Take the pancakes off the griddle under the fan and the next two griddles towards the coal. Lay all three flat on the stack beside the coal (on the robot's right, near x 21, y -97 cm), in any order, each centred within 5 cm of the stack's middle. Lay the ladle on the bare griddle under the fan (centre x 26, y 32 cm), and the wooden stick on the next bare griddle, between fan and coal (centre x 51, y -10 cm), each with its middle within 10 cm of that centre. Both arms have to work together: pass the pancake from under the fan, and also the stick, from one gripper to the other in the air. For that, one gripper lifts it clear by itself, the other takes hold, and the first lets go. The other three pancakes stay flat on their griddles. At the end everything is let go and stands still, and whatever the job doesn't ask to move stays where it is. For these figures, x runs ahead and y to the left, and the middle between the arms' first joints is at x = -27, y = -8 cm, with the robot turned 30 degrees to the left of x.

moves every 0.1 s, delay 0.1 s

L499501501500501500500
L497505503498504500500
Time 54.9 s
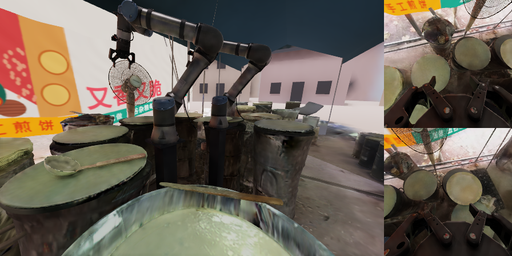C513 R495460608462586534570502572087 L385465501468589533572500569088

L493512506496509501500
L490519509494515501500
L488526513493520502500
L486532517491524502500
L486538521490527502500
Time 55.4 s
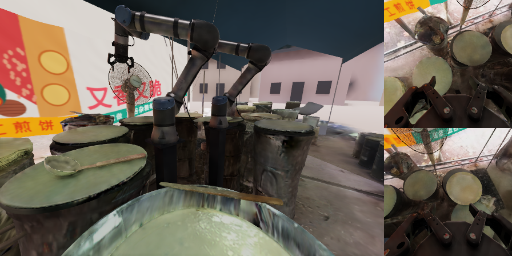C513 R495460608462586534570502572087 L381475505474591532587508549088

L487544525489530502500
L489549528489534503500
L492554531488536503500
L496557533488538503500
L501561535488539502500
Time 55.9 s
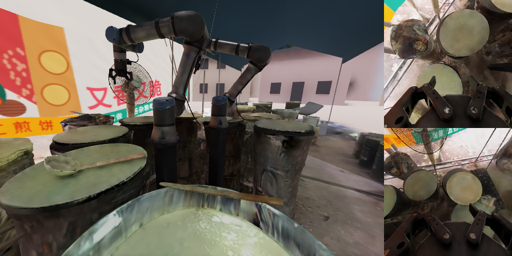C513 R495460608462586534570502572087 L376495517485595526599515501088

L505563535489541502500
L510565535489541502500
L515564533490540502500
L519563531490539502500
L521560528491538501500
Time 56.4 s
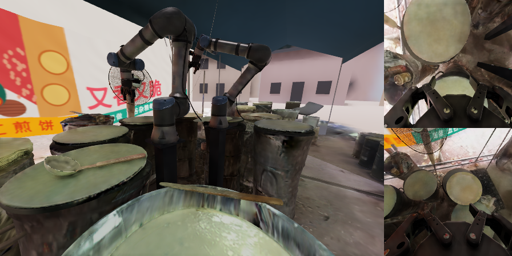C513 R495460608462586534570502572087 L380524532495599515578513439088

L523557525491536501500
L524552521492533500500
L524547517493529500500
L521540513495525499500
L518533510496520500500
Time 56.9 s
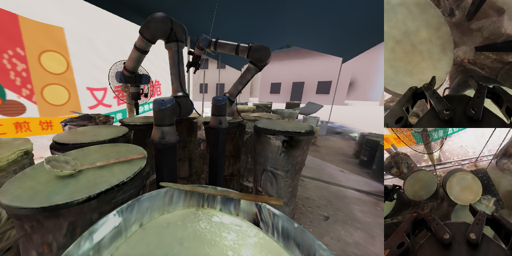C513 R495460608462586534570502572087 L390548542499600504536503407088

L514524507497515500500
L509514504498509500500
L504506502499504500500
L501502501
hold
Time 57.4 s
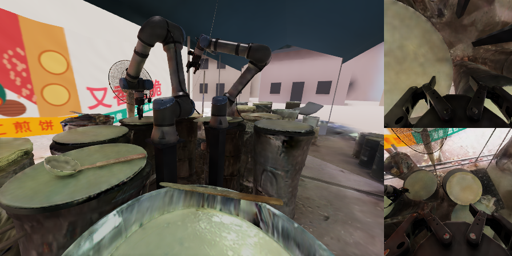C513 R495460608462586534570502572087 L395557545500600500518500402088

hold
hold
L501501500500500500460
L501502500500500500460
L501502500500500500460
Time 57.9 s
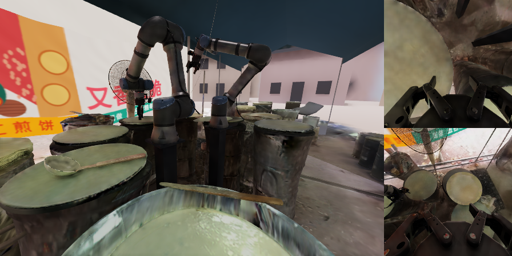C513 R495460608462586534570502572087 L395557545500600500518500402070

L501502500500500500462
L501502500500500500477
L501503500500500500486
L501503501
L501503501
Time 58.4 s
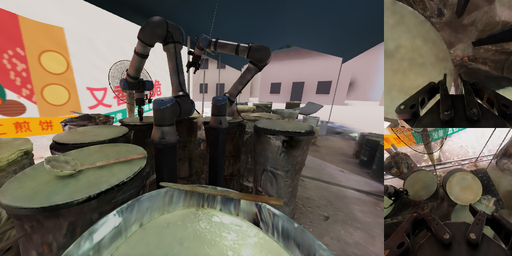C513 R495460608462586534570502572087 L396558545500600500518500402032

L501502500
L501502500
L501502500
L501502500
L500502500
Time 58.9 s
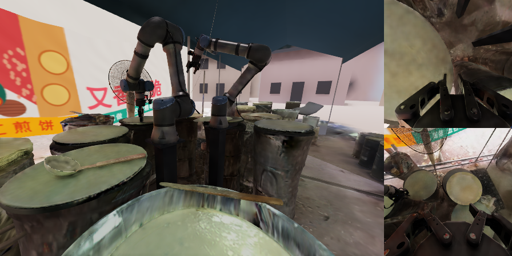C513 R495460608462586534570502572087 L396559545500600500518500402032

hold
L500502500
hold
L500502500
hold
